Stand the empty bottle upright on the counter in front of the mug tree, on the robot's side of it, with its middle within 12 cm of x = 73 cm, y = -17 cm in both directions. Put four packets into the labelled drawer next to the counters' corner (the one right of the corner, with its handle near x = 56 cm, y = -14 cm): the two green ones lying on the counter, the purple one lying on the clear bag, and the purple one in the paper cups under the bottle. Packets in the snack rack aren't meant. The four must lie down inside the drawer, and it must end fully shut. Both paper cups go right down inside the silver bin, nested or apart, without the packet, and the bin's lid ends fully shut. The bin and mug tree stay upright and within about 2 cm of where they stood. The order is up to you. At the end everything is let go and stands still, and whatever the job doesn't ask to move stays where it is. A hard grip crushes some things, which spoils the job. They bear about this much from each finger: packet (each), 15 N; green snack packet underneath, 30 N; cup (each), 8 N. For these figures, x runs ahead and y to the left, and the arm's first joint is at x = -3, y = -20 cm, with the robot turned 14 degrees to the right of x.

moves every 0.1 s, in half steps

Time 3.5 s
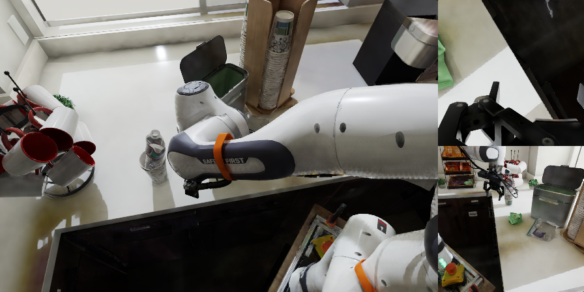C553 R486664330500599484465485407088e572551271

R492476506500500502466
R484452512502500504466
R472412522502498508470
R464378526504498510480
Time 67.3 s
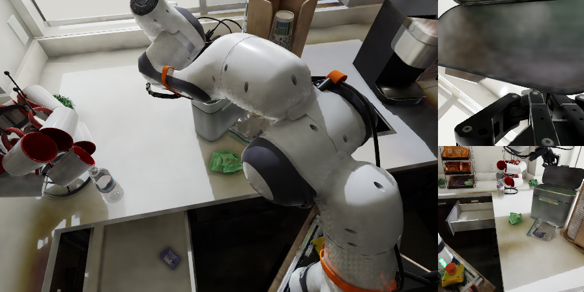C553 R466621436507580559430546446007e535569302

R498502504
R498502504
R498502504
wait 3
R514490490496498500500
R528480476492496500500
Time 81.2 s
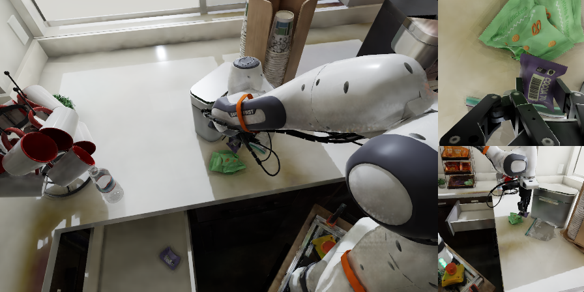C553 R513673378497600502412497548040e565553284

R397484377500482504500
R399490379500482504500
R399494381500482502500
R399498383502482502500
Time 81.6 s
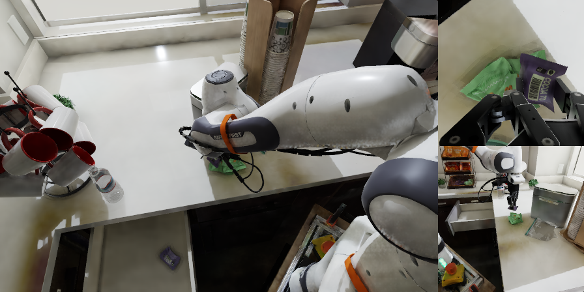C553 R495673362496600501408496539040e565552280

R399500385502482502500
R399500387502482502500
R399502391502482504500
R397504393502482504500
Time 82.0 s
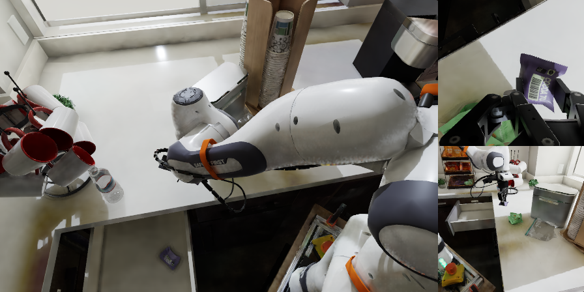C553 R478673345497600501404496529040e562552278

R393506397502484504500
R387508399500484502500
R383510403500484502500
R379510405500484502500
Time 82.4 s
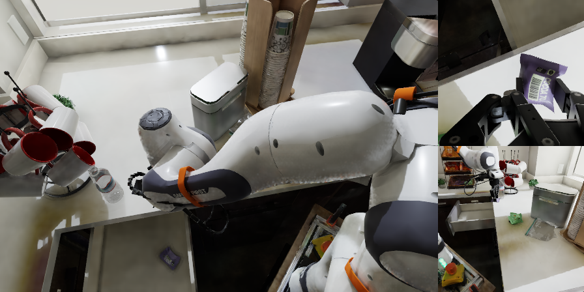C553 R462673329496600501402496519040e557553277

R379512405498484502500
R377512405498482502500
R377512405498482502500
R381530407498484500500
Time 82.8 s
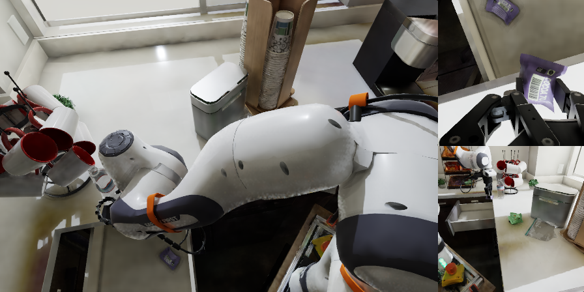C553 R445674314495600501401495510040e548555277

R387546409498484500500
R409584429498488500500
R426616449500490500500
R450642476
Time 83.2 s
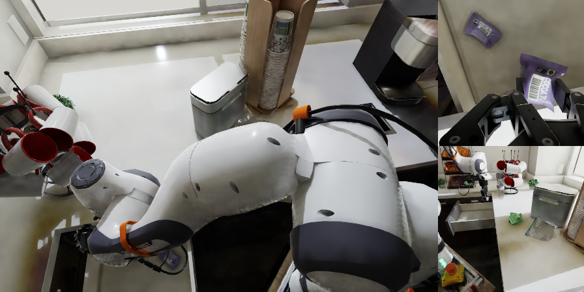C553 R433686303496600500400496503040e535560279

R468654490
R480656496
R484654500
R486640502
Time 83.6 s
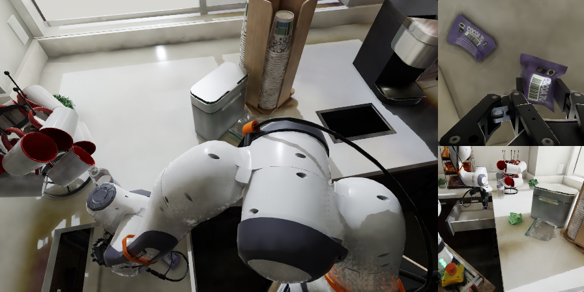C553 R431709302497600500400497502040e522570282

R486628502
R484604502
R484584500
R484560500
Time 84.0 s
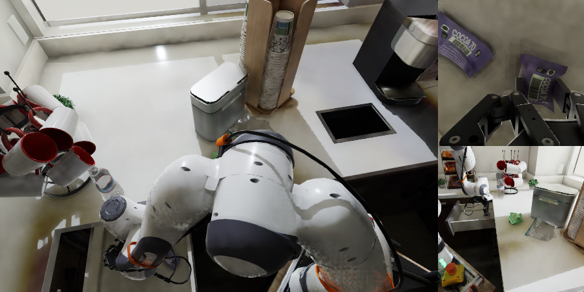C553 R431726302497600500400497501040e514579285

R484544502
R486524502
R488510502
R490502502500502504513
